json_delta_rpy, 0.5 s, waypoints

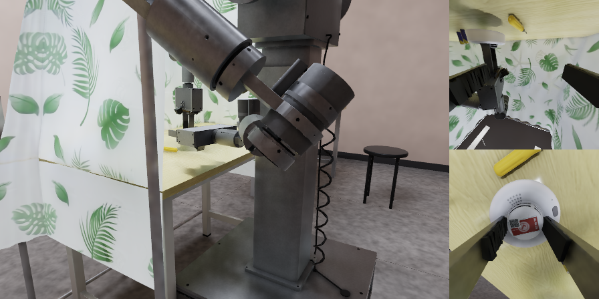R 374 -67 71, 0 3 -100, 89 -46 -1, 46. L 267 82 101, 96 -27 -5, 28 96 0, 96. Camera -369 835 278, 52 -82 -24, -84 -54 0

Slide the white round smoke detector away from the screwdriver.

{"right": {"position": {"x": 2.0, "y": -36.7, "z": -16.0}, "rotation": {"roll": -0.5, "pitch": -0.1, "yaw": -0.3}, "grip": 0.38}, "left": {"position": {"x": 0.5, "y": 0.2, "z": -0.3}, "rotation": {"roll": 0.9, "pitch": -0.3, "yaw": 0.0}}}
